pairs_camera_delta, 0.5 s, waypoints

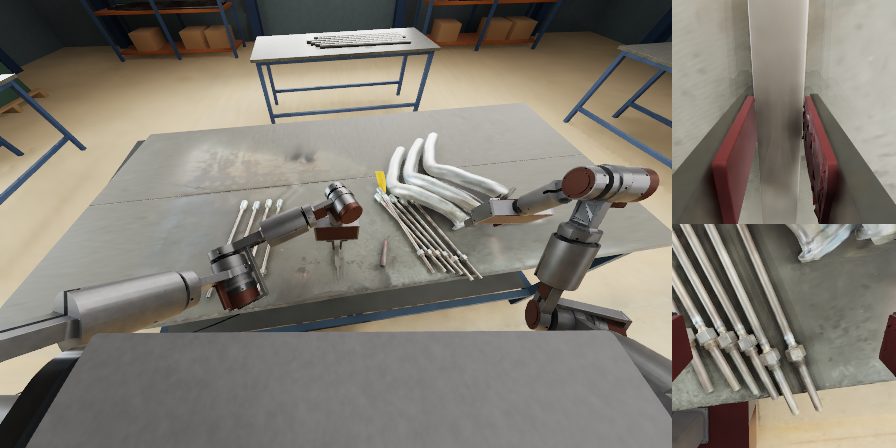R 469 -3 690, 2 25 97, 100 -2 -2, 84. L 4 85 846, 1 59 81, 100 -4 1, 20. Base. Head 0 54. Camera 766, -2 -59 -81

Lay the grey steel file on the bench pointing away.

L: position x=+0 y=+9 z=+13 rotation rx=+0.0 ry=+0.1 rz=-0.1 grip=-20 | base forward=+0 left=+0 turn_left=+0.0
